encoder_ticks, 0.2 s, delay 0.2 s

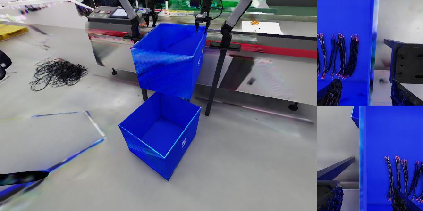R joints 91 67 49 -71 -19 -87, -61 -188 121, -33 1 -94, 3 100 0, 52. L joints -75 64 48 -76 15 105, -1 210 118, -25 -2 -97, 0 100 -2, 52. Camera -1169 -341 519, 64 29 -71, 37 -93 -5
3086,2812,2610,1237,1829,1055,52,1200,2776,2591,1181,2214,3247,52

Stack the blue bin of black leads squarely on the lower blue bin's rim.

3094,2816,2603,1220,1806,1051,52,1196,2763,2584,1161,2240,3262,52
